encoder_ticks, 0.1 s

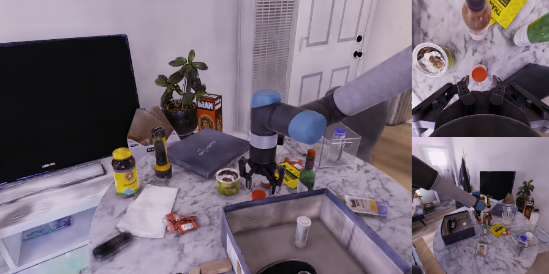R joints -188 -57 98 -131 -90 62, 636 47 79, -1 0 -100, -94 -34 1, 60. Camera 265 604 582, 66 -60 -44, -69 -73 -3
-91,1404,3168,555,1025,2756,60

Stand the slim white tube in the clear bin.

-87,1326,3183,610,1024,2760,55
